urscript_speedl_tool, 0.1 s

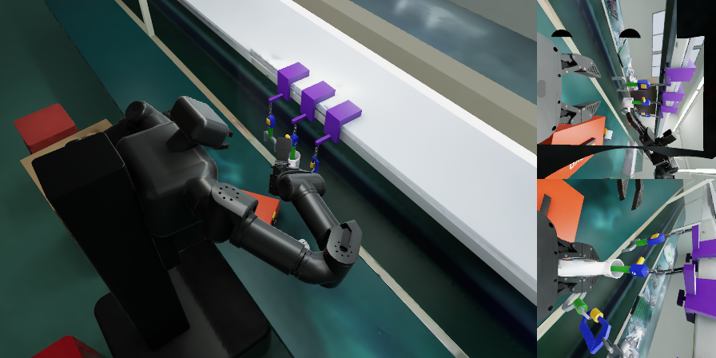R 72 1080 972, 14 67 73, 99 -3 -16, 33. L -162 1099 1154, 95 27 -17, -18 0 -98, 60. Camera 1292, 0 76 65, 100 1 0

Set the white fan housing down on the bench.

speedl(in_tool([-0.094, 0.002, 0.086, 0.00, 0.00, 0.00]), a=5) # right
rq_move(254) # right
speedl(in_tool([0.000, 0.000, 0.000, 0.00, 0.00, 0.00]), a=5) # left
rq_move(113) # left
